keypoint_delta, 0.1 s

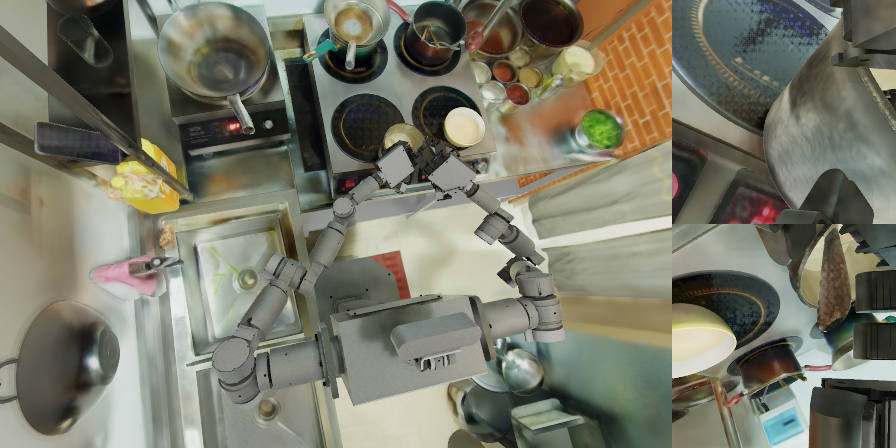R 410 901 431, 7 64 76, 53 62 -57, 38, tips -60 -68 136, -68 -112 134, -44 -130 133, -6 -89 63. L 309 1000 442, -3 95 30, 44 -26 86, 0, tips -59 103 101, -55 109 109, -26 116 109, -12 105 31. Camera 1399, 10 97 21, 100 -10 0

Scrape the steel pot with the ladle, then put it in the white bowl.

R500502502497497502502503497t500500500m500501500r500500500 Li500500500r500500500
